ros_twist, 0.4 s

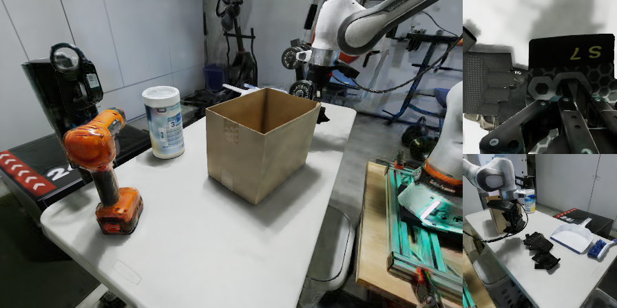R 417 -63 119, 0 1 -100, -35 94 1, 13. Camera 298 749 439, 39 -73 -56, -87 -49 3

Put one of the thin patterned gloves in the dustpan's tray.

twist: {linear: {x: 0.081, y: -0.077, z: -0.003}, angular: {x: -0.01, y: -0.01, z: 0.13}}
gripper: {position: 0.000}
